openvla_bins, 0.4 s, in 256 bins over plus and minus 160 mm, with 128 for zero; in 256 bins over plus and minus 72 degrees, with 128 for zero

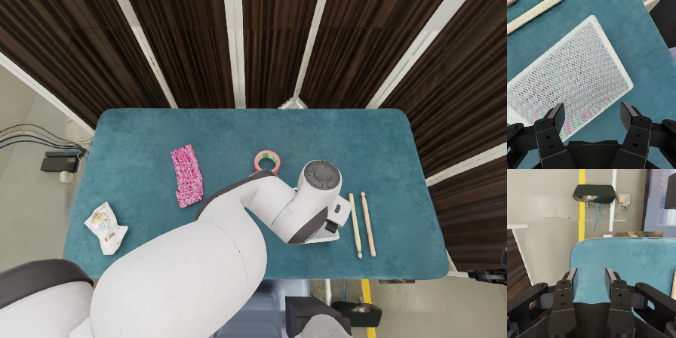R 642 297 641, -1 36 93, -100 -1 -1, 33. L 176 152 727, 14 43 89, -50 81 -32, 63. Camera 868, 1 -36 -93

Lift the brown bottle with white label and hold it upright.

128 128 128 128 128 128 98 37 128 131 127 115 70 255
